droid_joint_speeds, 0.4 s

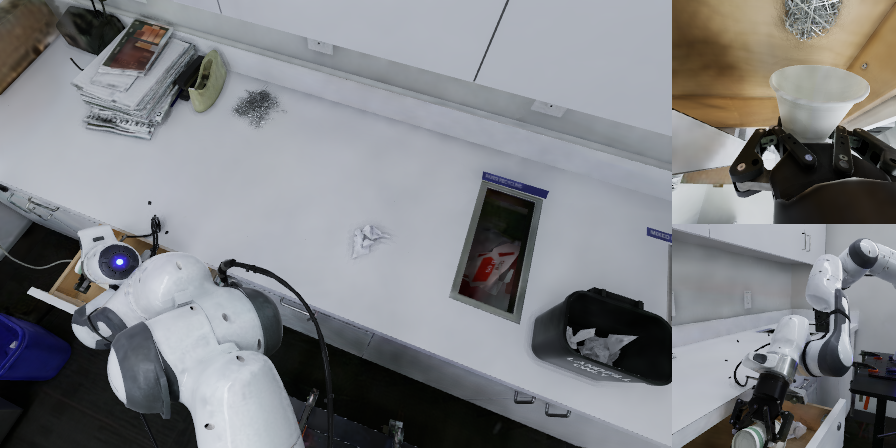R joints 37 70 31 -87 -24 186 -25, 318 747 -63, 1 67 -74, -100 3 1, 69. Camera 220 33 867, 41 15 -90, 33 -95 -1

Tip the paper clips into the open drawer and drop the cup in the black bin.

[0.13, -0.47, -0.04, 0.16, 0.04, -1.20, 0.24, 0.22]
